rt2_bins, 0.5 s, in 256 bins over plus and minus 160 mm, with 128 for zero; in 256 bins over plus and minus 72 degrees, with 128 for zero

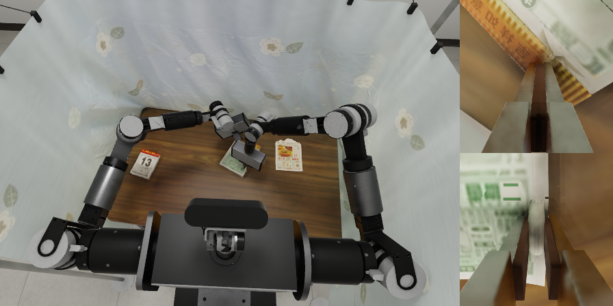R 426 -73 28, 1 0 -100, -48 -88 0, 8. L 581 -48 34, 9 -39 -92, -20 89 -40, 0. Camera -92 -7 1182, 45 1 -89, 4 -100 1

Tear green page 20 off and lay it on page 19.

0 128 128 128 128 128 128 255 128 129 134 128 128 128 255
